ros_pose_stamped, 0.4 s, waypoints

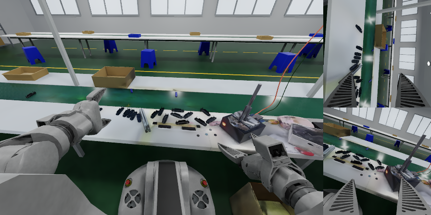R 98 -261 171, 91 0 -41, 12 -95 28, 119. L 186 251 277, 94 0 -33, 33 3 94, 119. Base. Camera -236 26 577, 81 1 -59, 1 -100 0
right_pose: {position: {x: 0.0981, y: -0.2609, z: 0.1710}, orientation: {x: 0.830, y: 0.128, z: 0.536, w: 0.085}}
right_gripper: {position: 0.1189}
left_pose: {position: {x: 0.1859, y: 0.2514, z: 0.2774}, orientation: {x: 0.567, y: 0.587, z: 0.403, w: 0.414}}
left_gripper: {position: 0.1185}
base: {forward: 0.0000, left: 0.0000, turn_left: 0.000}

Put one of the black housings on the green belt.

right_pose: {position: {x: 0.0980, y: -0.2608, z: 0.1710}, orientation: {x: 0.830, y: 0.128, z: 0.536, w: 0.085}}
left_pose: {position: {x: 0.1859, y: 0.2514, z: 0.2775}, orientation: {x: 0.567, y: 0.587, z: 0.403, w: 0.414}}
base: {forward: 0.0187, left: 0.0076, turn_left: 0.012}
